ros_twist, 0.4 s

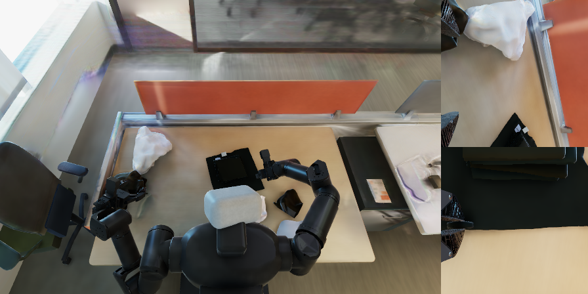R 543 -226 18, 35 12 -93, 24 -97 -4, 9. L 383 440 258, 76 -32 -57, -40 -92 -1, 92. Camera -134 37 1366, 55 -1 -83, -1 -100 1

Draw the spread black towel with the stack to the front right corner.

right_twist: {linear: {x: 0.012, y: -0.060, z: 0.000}, angular: {x: 0.00, y: -0.01, z: -0.05}}
right_gripper: {position: 0.000}
left_twist: {linear: {x: 0.000, y: 0.000, z: 0.000}, angular: {x: 0.00, y: 0.00, z: 0.00}}
left_gripper: {position: 0.092}
